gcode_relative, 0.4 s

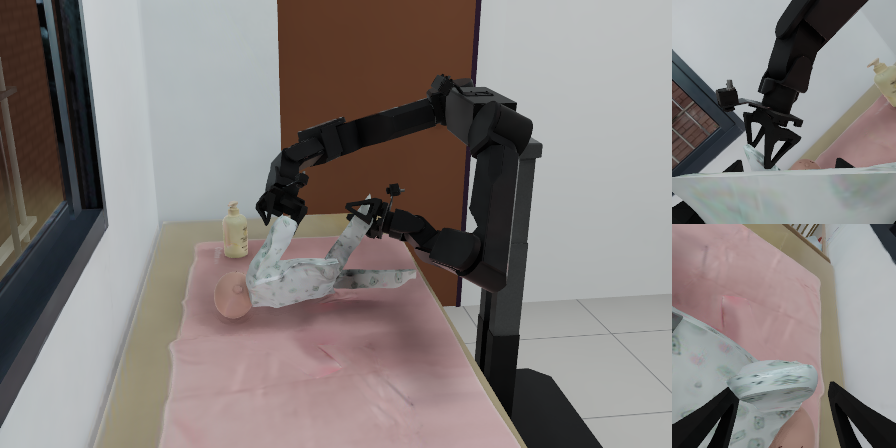R 536 176 242, 11 87 -47, 84 18 51, 69. L 354 129 255, 92 -35 19, -14 -74 -66, 69. Camera 583 1779 832, -11 -93 -34, -99 11 0

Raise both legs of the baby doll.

T1 G91 G1 X-18.7 Y-74.3 Z26.6 A-0.3 B6.5 C-5.9 S60.4
T2 G91 G1 X0.3 Y0.7 Z-0.9 A-0.2 B0.3 C0.1 S30.0
